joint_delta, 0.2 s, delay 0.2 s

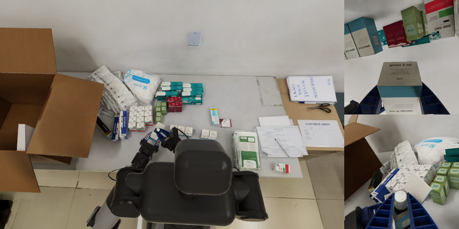R joints 4 -7 44 -114 166 -23 96, 331 150 192, 65 73 -20, 62 -67 -41, 21. L joints 30 33 -20 -114 9 -15 -83, 322 175 140, 91 -38 -16, 41 89 20, 50. Camera -16 45 1218, 41 2 -91, 3 -100 -1

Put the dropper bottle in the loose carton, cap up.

R511511495507472504458490 L500500500500500500500493
